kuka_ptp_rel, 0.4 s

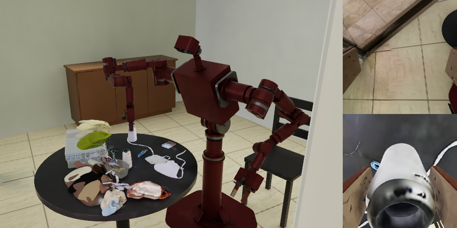R joints 17 64 11 -102 87 99 106, 456 -246 163, 0 0 -100, -52 -85 0, 44. L joints 120 87 -74 -116 40 25 -19, 267 407 -54, 68 0 -73, -25 -94 -23, 74. Base. Camera 1343 1175 850, -60 -72 -34, -77 64 0

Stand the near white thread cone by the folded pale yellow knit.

R: PTP_REL {A1 7.01, A2 -18.18, A3 -18.62, A4 -3.72, A5 1.37, A6 -15.10, A7 -14.86}
R: GRIP(24.7)
SET_base({forward 0.0, left 0.1, turn_left 0.22})
